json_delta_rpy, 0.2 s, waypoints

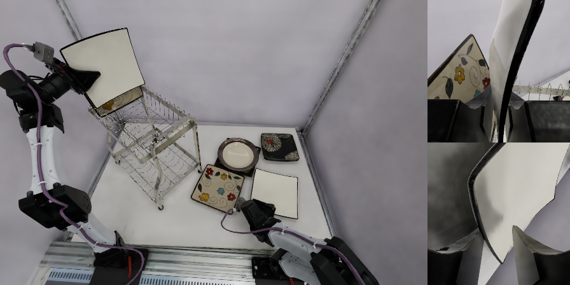R 227 -297 24, 71 -28 -65, 61 -22 76, 36. L 461 380 534, 84 -51 20, -51 -86 -3, 12. Camera -99 -57 874, 64 3 -77, 6 -100 1

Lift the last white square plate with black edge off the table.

{"right": {"position": {"x": 0.3, "y": -0.1, "z": 1.3}, "rotation": {"roll": -0.5, "pitch": 0.0, "yaw": 0.0}, "grip": 0.00}, "left": {"position": {"x": 6.4, "y": 3.0, "z": -19.1}, "rotation": {"roll": -0.8, "pitch": 1.5, "yaw": 0.0}, "grip": 0.00}}
